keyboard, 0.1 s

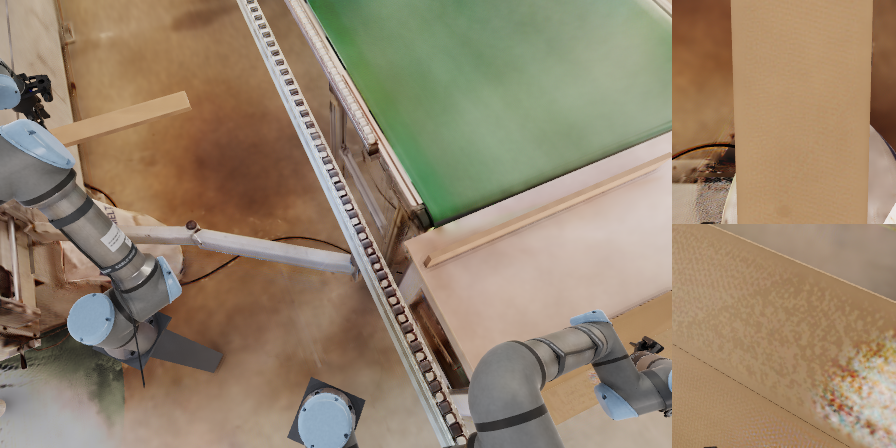R 778 1131 112, 24 93 27, -64 36 -68, 87. L -909 1019 795, -2 100 -1, 40 0 -92, 88. Camera 1187, 0 91 41, 100 0 0

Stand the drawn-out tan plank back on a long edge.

R> d3 f2 s15 i4 q5 l3
